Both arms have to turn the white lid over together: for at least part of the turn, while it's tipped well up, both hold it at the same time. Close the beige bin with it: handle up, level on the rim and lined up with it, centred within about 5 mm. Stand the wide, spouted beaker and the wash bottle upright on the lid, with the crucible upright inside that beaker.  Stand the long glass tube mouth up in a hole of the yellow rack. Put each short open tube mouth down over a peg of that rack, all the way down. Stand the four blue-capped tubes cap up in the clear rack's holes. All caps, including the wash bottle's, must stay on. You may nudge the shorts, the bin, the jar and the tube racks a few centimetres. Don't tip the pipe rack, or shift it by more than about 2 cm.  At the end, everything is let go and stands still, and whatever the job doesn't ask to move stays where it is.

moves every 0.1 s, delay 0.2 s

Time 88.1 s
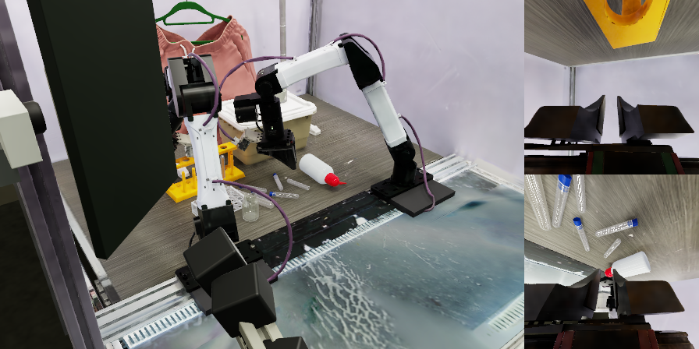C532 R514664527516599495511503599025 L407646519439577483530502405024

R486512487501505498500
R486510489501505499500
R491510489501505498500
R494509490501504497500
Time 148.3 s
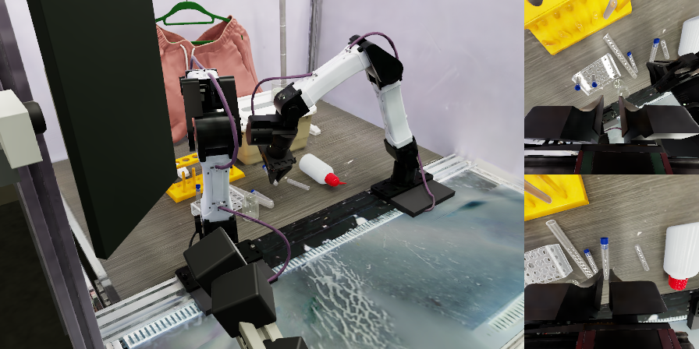C532 R502668518477585548589499545011 L470648501516593533594475524031

R491455476521479504490 L520483490483488480500
R492458476521479504490 L520482491483488481500
R493461476521479503490 L521480491483488481500
R496469485517485502490 L516485491487490485500
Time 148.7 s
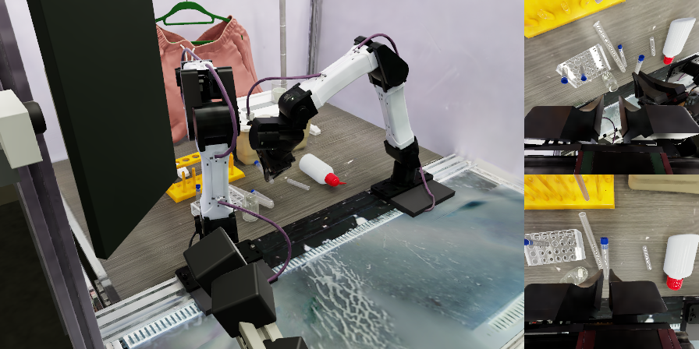C532 R498659508460573555577495563011 L475644501530593523585463537031

R494471485515486502490 L516485491487491486500
R493473486514487502490 L515486490488491487500
R491473484513487503490 L515485492488492487500
R493476485511489503490 L512488493490493489500
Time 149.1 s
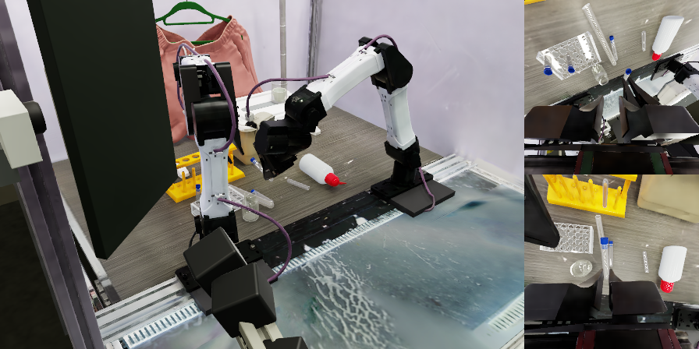C532 R497654503451565558568487572011 L479640500539590517578457546031

R494478486509491503490 L509490494491494491500
R495479489508492502490 L506492495492495492500
R495479489508493502490 L504492496492495493500
R495480488507493502490 L503493497493495493500
